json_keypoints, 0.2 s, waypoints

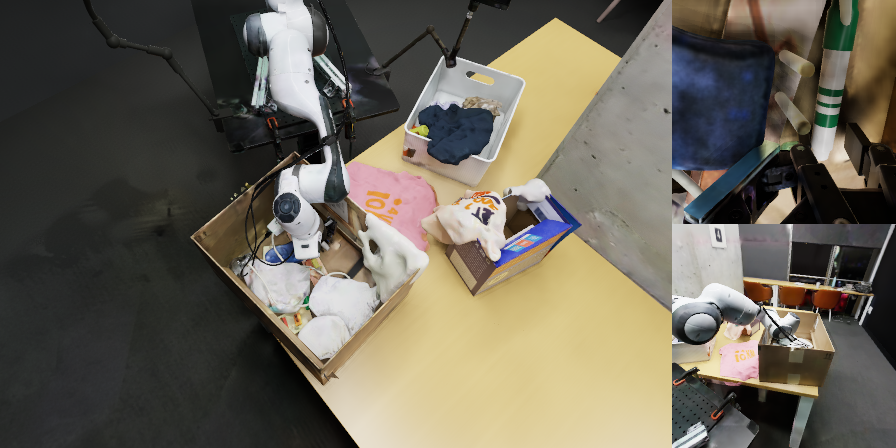R 734 -63 25, -10 26 -96, -48 84 27, 33. Camera 1275 -174 1221, -44 12 -89, 27 96 0
{"arm": {"points": [745.6, -93.8, 140.5, 746.7, -85.0, 18.0, 721.3, -40.5, 32.5]}}

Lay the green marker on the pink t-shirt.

{"arm": {"points": [745.2, -93.7, 136.1, 738.9, -69.6, 18.2, 729.3, -52.5, 24.0]}}
